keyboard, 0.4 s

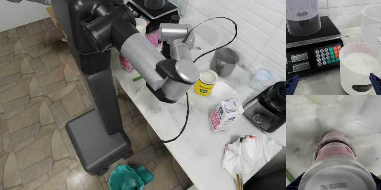R 116 728 599, 2 100 0, 6 0 -100, 86. L -186 643 1105, 92 25 30, 32 -1 -95, 103. Camera 858, 0 82 57, 100 0 0

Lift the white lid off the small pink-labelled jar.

R> r13 s1 x42
